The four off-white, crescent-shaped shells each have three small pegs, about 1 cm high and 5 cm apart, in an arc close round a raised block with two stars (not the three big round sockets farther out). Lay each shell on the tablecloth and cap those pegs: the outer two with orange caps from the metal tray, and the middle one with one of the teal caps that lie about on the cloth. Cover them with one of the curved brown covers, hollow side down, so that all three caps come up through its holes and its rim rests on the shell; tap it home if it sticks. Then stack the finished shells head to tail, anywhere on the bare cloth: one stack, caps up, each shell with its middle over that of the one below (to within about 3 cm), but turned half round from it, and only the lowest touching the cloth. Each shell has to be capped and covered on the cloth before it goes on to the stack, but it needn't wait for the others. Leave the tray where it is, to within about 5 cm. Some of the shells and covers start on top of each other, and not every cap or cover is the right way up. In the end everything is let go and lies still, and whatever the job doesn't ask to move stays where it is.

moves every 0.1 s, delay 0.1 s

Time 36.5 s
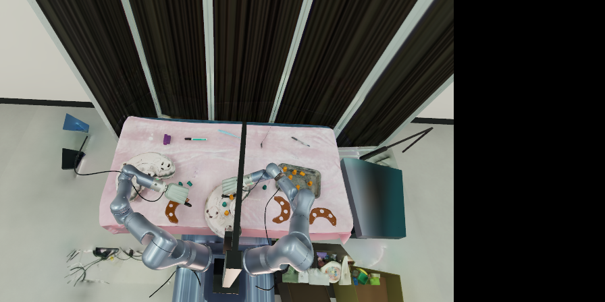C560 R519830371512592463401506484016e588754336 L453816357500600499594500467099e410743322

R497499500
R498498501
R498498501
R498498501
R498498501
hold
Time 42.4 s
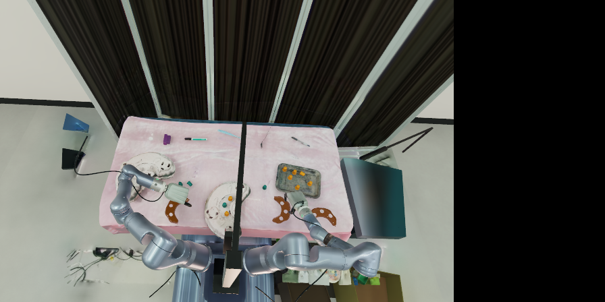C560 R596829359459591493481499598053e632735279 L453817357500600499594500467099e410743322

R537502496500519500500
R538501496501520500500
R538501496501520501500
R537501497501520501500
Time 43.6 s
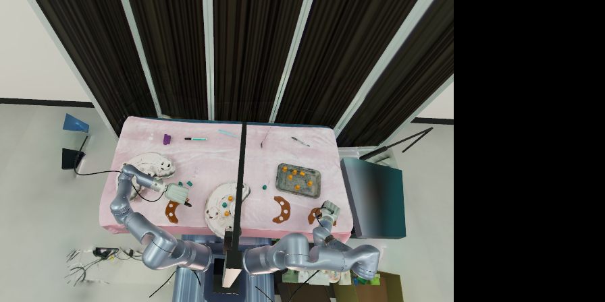C560 R638832353465590527560500580053e631738277 L453817357500600499594500467099e410743322

R532500497501516500500
R524500498500512500500
R519500499500510500500e500500509
R518500500500509499500
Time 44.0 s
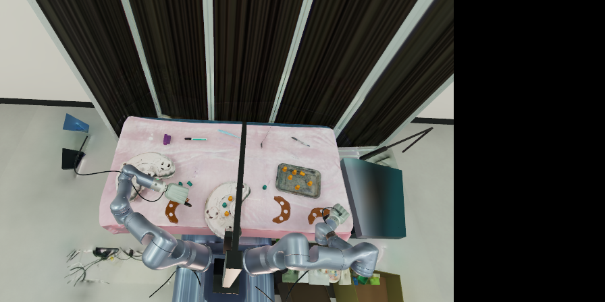C560 R649833351470589534575500566053e631739280 L453817357500600499594500467099e410743322

R517501499500508499500
R513501499500506500500
R511500500501505500500
R507502500501503500500
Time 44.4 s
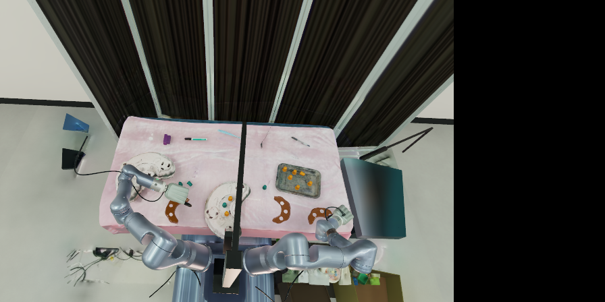C560 R654834351473589536581501559053e631740282 L453817357500600499594500467099e410743322

R504504500
R504505500
R504506500500501499500
R503503500
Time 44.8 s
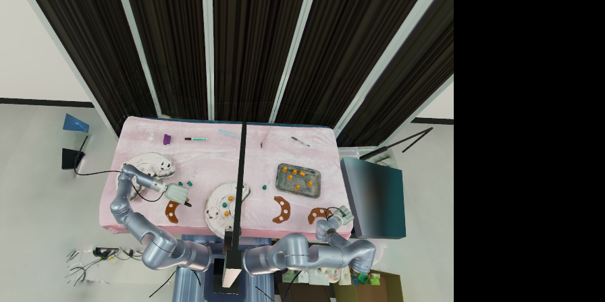C560 R655836351473589537582500558053e630741282 L453817357500600499594500467099e410743322

R502500501
R504498500
R504498500
R504498500
R504499500
R503499500
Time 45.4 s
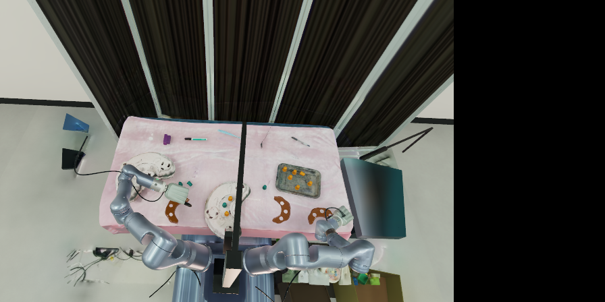C560 R655837351474589537582500557053e630742282 L453817357500600499594500467099e410743322

hold
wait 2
R500504501
R501508501
R500509501
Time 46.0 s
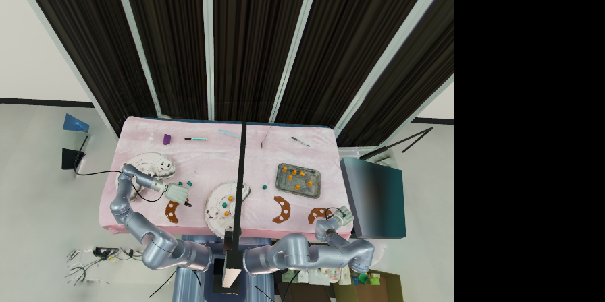C560 R656837351474589538582500557053e630743283 L453817357500600499594500467099e410743322

R499509500
R498509500
R498509499
R498509499
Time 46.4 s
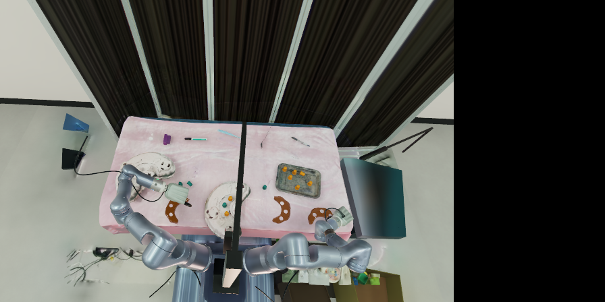C560 R656840351474589538582500557053e629745283 L453817357500600499594500467099e410743322

R498507499
R498504500499500500466
R499502500500500500466
R499501499500500500489
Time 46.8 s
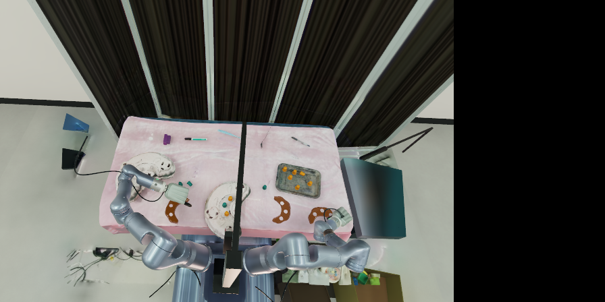C560 R656842351474589538582500557038e628747284 L453817357500600499594500467099e410743322

R500501498499500500490
R500502498499500500490
hold
hold
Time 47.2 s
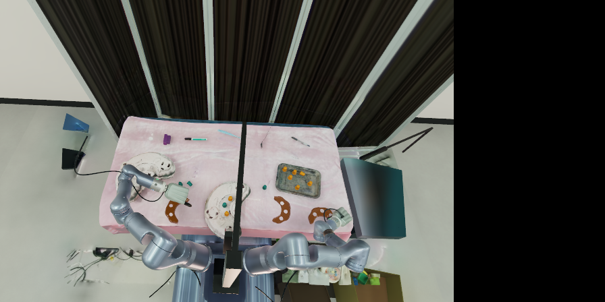C560 R656842351475589537582500557037e629746284 L453817357500600499594500467099e410743322

hold
R498491500
R496481501
R489482502501497500490
R482489503501494500490
R472495503500492500490
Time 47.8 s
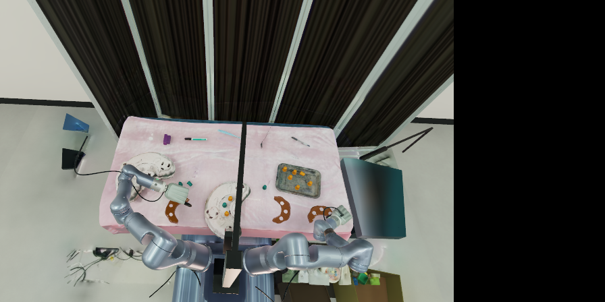C560 R652837352473589537580500559037e630743283 L453817357500600499594500467099e410743322

R468495504500491500490
R466496504500490500490
R466497503500490500490
R466497503500490500490
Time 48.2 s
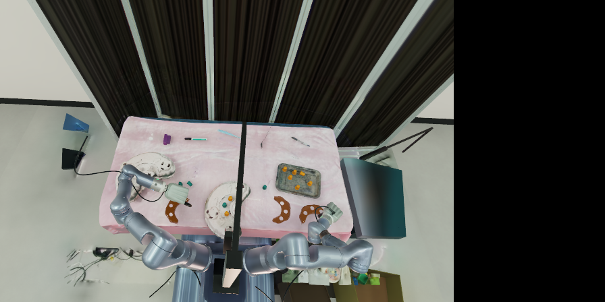C560 R639835354469589533572499570037e630743283 L453817357500600499594500467099e410743322

R466496504500490500490
R465496505500491500490e499501509
R464496506500491501490e499502511
R464496506500490500490
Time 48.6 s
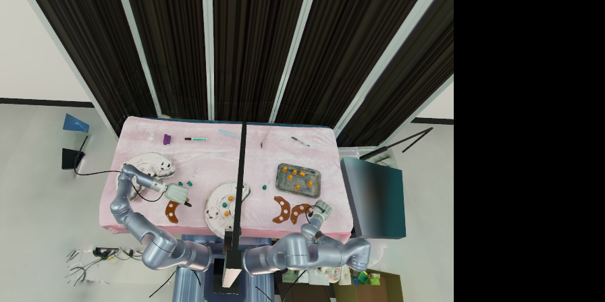C560 R625834356465589528561500579037e629745285 L453817357500600499594500467099e410743322

R465496505500490500490
R464496505500490501490
R465496505500490500490
R465496505500490500490
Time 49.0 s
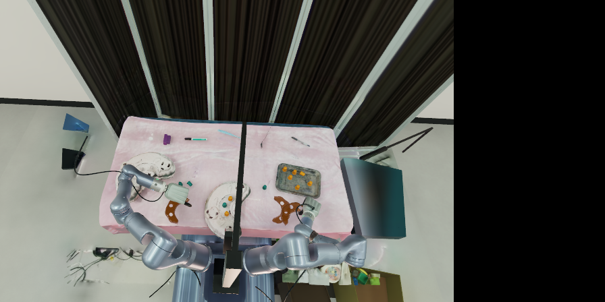C560 R611832358461589522549500587037e628747288 L453817357500600499594500467099e410743322

R464496505500490501490
R465495506501490501490
R465495506501490500490
R464496505500490500490
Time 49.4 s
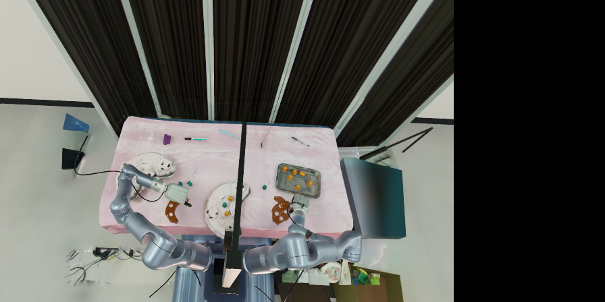C560 R597831360458589516536500593037e626749292 L453817357500600499594500467099e410743322

R464496505500491501490
R464496505500491501490
R465496504500490500490
R464496504500490500490e490504521
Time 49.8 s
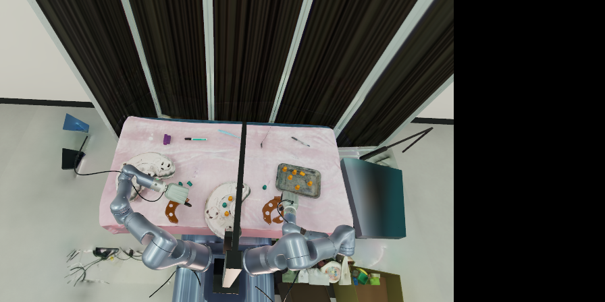C560 R583829363456589511523500597037e623753299 L453817357500600499594500467099e410743322

R464496504500490501490e489504522
R464496504500490500490
R465497504500490500490
R464497504499490501490
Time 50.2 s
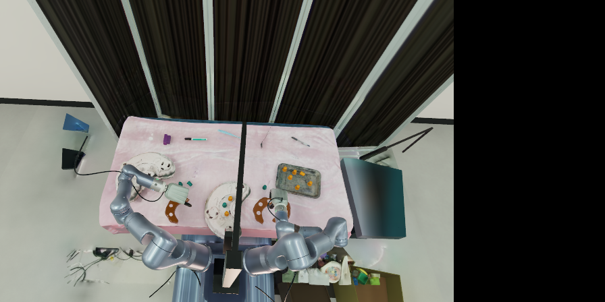C560 R569828365456590505509499600037e619754307 L453817357500600499594500467099e410743322

R465496504499490501490
R464495506500491501490
R464496505500491500490
R465496505500490500490
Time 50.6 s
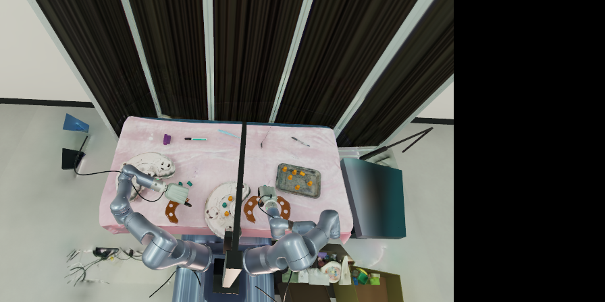C560 R554826367455589497494500600037e614756314 L453817357500600499594500467099e410743322

R466496506500490500490
R466496506500491501490
R465496505500491501490
R465496505500490500490
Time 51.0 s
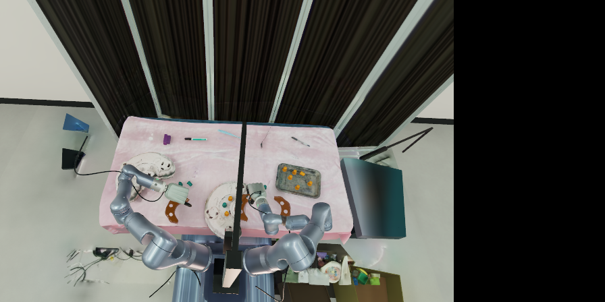C560 R541825369456589491480500598037e608756322 L453817357500600499594500467099e410743322

R464496505500490500490
R467496505500491501490
R472496504500492501490e484492516
R478497503500494500490e486492514
